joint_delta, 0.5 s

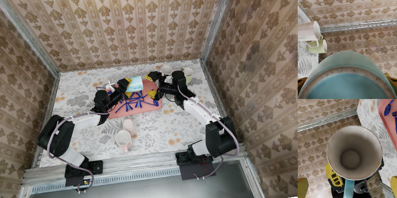R joints 14 76 50 10 -44 93, 342 -82 263, 46 86 -21, -31 -6 -95, 92. L joints -36 92 42 52 17 -85, 367 12 241, 65 -76 3, -8 -3 100, 78. Camera -192 -49 961, 54 -4 -84, -10 -100 -2

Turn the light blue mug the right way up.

R500499500502500501501 L500498502525500499458
